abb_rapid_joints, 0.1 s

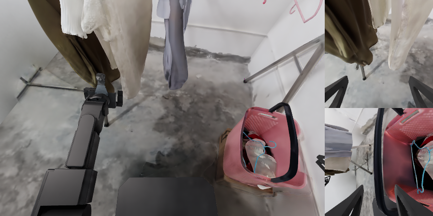R joints 18 45 -10 -35 -109 55 54, 318 -573 737, 77 42 -48, -20 -57 -80, 49. L joints 5 -8 -1 86 -1 -1 -33, 604 264 790, 84 7 -53, -1 -99 -16, 99. Torso joints 60. Base. Camera 220 24 1306, 50 0 -86, 0 -100 0
T_ROB_R: MoveAbsJ [18.1,45.2,-10.1,-35.5,-109.3,54.7,53.5], vmax, fine, tool0;
T_ROB_R: g_MoveTo 49.4;
T_ROB_L: MoveAbsJ [5.0,-8.3,-0.7,86.1,-0.6,-0.7,-33.4], vmax, fine, tool0;
T_ROB_L: g_MoveTo 99.1;
Set_torso [60.0];
Set_base [0.0,0.0,0.0];

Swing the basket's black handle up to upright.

Stop;
